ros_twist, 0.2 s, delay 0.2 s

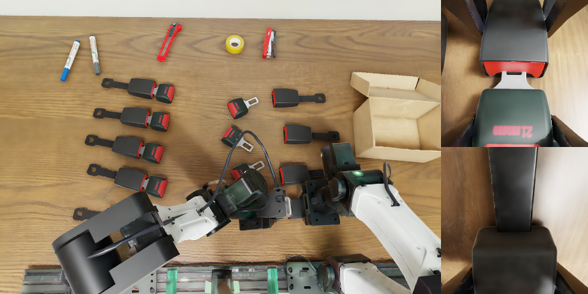R 162 -212 22, -3 17 -98, -100 -4 2, 49. L 160 -127 16, 2 -72 -69, -100 -2 0, 51. Camera 60 28 788, 33 -4 -94, -2 -100 3

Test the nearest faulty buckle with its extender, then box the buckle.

right_twist: {linear: {x: -0.001, y: -0.005, z: 0.000}, angular: {x: 0.00, y: 0.00, z: 0.00}}
right_gripper: {position: 0.006}
left_twist: {linear: {x: 0.000, y: 0.001, z: -0.001}, angular: {x: 0.00, y: 0.00, z: 0.00}}
left_gripper: {position: 0.009}
